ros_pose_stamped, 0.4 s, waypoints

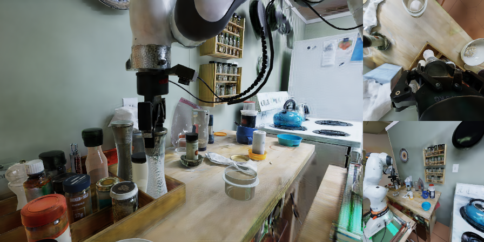R 430 454 167, 0 0 -100, -59 80 0, 80. Camera 79 723 301, 68 -70 -19, -72 -70 0
pose: {position: {x: 0.4301, y: 0.4543, z: 0.1671}, orientation: {x: 0.313, y: -0.950, z: 0.001, w: 0.002}}
gripper: {position: 0.0795}

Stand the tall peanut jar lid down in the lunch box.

pose: {position: {x: 0.4316, y: 0.4500, z: 0.2287}, orientation: {x: 0.314, y: -0.949, z: -0.002, w: 0.004}}
gripper: {position: 0.0790}
